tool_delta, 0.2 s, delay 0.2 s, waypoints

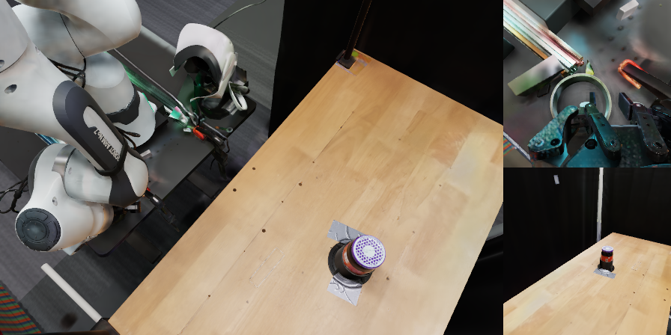R -325 784 286, -1 90 44, 100 0 3, 39. Camera 785, 0 90 45, 100 0 0

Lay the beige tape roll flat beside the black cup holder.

R499504502500500499461
